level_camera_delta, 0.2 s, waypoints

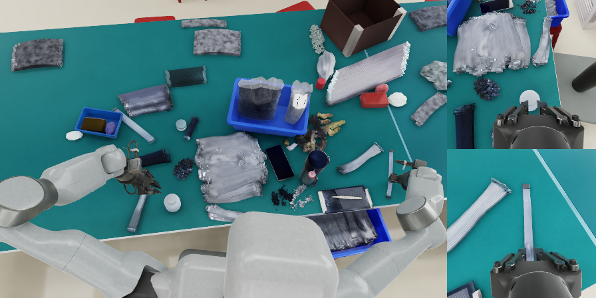R 772 1367 549, 11 92 38, 96 -1 -27, 17. L -217 1184 427, 42 91 3, 8 0 -100, 20. Camera 1384, 2 89 45, 100 -2 0

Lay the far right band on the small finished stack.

R494439490502500500483 L500500500500500500501
